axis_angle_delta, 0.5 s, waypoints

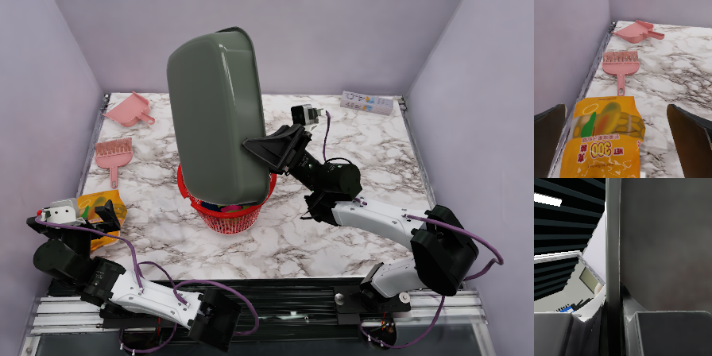R 199 23 461, 25 70 67, 53 49 -70, 8. L 194 420 202, 98 19 -2, 19 -98 -1, 104. Camera -174 22 958, 51 -5 -86, -3 -100 4

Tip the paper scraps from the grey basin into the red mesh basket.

right position: 0.0 0.1 -0.2; rotation: -0.40 0.84 0.36 0.8; gripper: 0.0
left position: 0.0 0.0 0.0; rotation: 0.95 -0.29 -0.14 0.1
